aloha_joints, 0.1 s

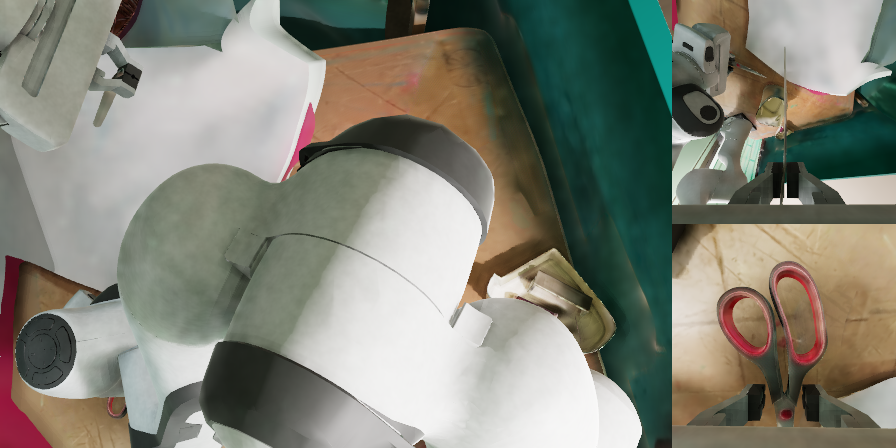R joints 39 18 15 -146 -42 153 6, 240 142 66, 15 -19 -97, 74 67 -2, 31. L joints -2 -13 4 -126 -38 93 -13, 426 86 416, -25 -64 -73, 93 -37 0, 2. Camera -5 -40 1053, 37 -6 -93, -17 -99 0
[-0.037, -0.220, 0.068, -2.204, -0.670, 1.620, -0.221, 0.02, 0.684, 0.315, 0.257, -2.543, -0.742, 2.664, 0.110, 0.40]

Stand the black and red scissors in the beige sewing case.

[-0.037, -0.220, 0.068, -2.204, -0.670, 1.620, -0.221, 0.00, 0.582, 0.154, 0.335, -2.616, -0.526, 2.604, -0.141, 0.00]
